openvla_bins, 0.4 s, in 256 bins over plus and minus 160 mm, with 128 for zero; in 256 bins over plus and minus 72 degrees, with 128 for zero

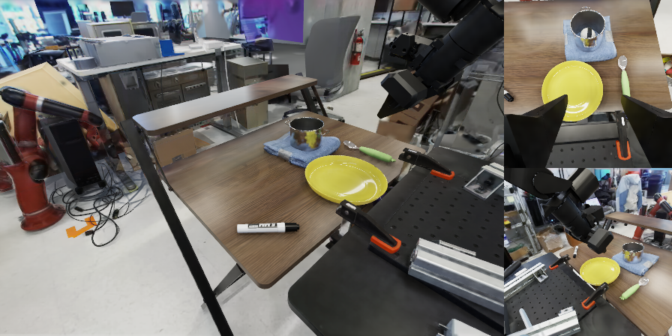R 281 -118 489, -28 48 83, 80 -36 49, 66. Camera 371, -4 -83 -56

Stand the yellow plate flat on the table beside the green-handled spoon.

129 127 127 129 128 128 196
